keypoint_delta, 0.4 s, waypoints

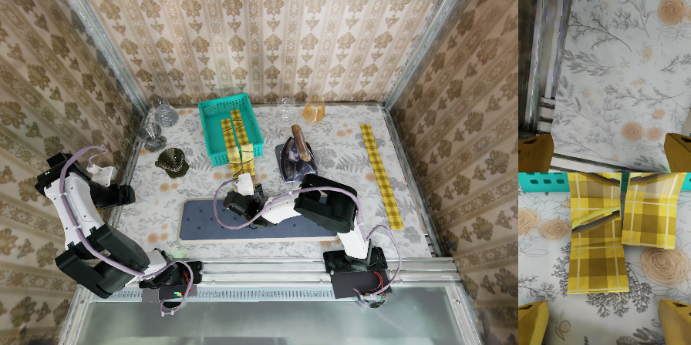R -79 839 407, -22 56 80, 96 -1 27, 73. L -464 695 297, -4 98 19, 97 -1 24, 70. Camera 852, -2 87 50, 100 3 0

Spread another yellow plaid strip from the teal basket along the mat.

R497508500497502499505500502 L500500500505500501496500499
